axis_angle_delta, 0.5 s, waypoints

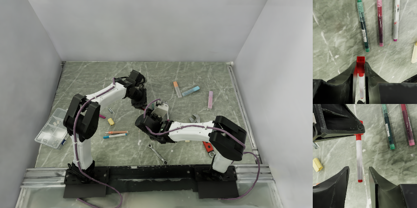R 256 27 100, 83 13 -54, -14 -89 -43, 32. L 334 32 85, 20 -43 -88, -12 -90 42, 11. Camera -179 18 968, 52 -4 -85, -3 -100 3

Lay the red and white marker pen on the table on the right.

right position: 0.2 0.7 -1.7; rotation: 0.89 -0.36 0.27 1.7; gripper: 3.2
left gripper: 0.0
